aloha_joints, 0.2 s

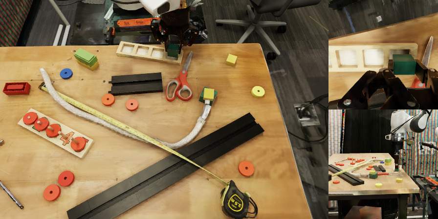R joints 16 -3 5 -146 1 143 34, 420 165 47, -1 0 -100, 23 97 0, 34. Camera 892 125 541, -46 1 -89, 3 100 -1
[0.287, -0.048, 0.091, -2.550, 0.011, 2.502, 0.600, 0.43]

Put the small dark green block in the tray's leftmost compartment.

[0.286, -0.030, 0.091, -2.568, 0.006, 2.541, 0.602, 0.00]
